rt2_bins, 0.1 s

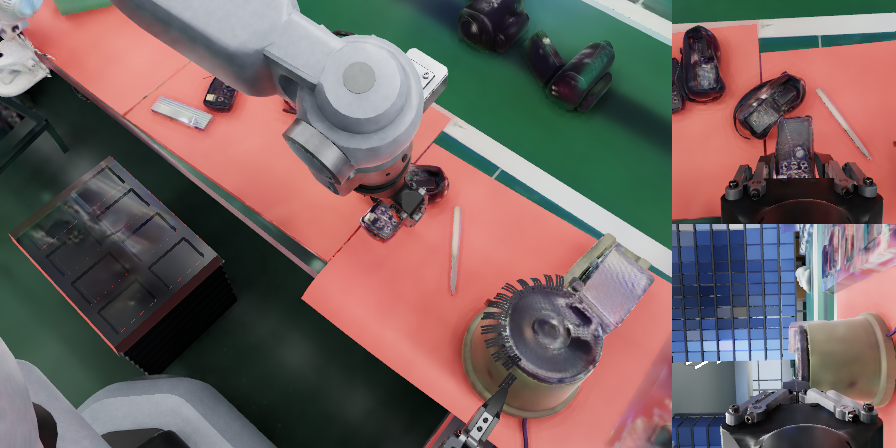R 351 -315 126, 100 1 -1, -1 1 -100, 0. L 468 -96 84, 29 -1 -96, -2 -100 0, 45. Camera 160 -262 708, 35 30 -89, 64 -77 0

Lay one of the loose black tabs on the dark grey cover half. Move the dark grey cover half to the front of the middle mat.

0 128 128 128 128 128 128 255 128 128 129 128 128 128 255
